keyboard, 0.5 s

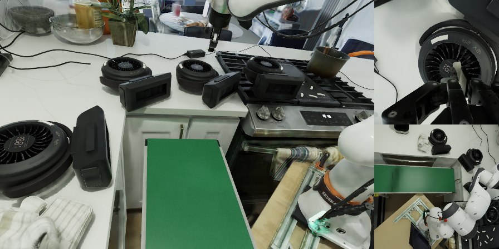R 139 266 818, 3 93 37, -13 38 -92, 11. Camera 486, 10 63 77, 99 -15 0

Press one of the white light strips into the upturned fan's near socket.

> a36 f58 s25 i2 q2 l1 x11
